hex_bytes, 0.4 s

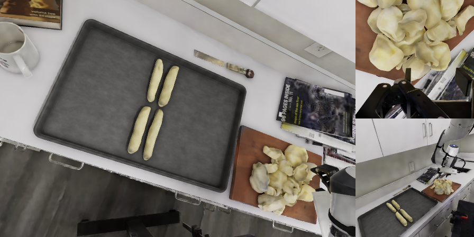R 644 567 -35, 28 90 32, -37 -21 90, 65. Camera 724, 31 93 21, 95 -32 0

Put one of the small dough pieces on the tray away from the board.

7FC7FFA248037FE812411
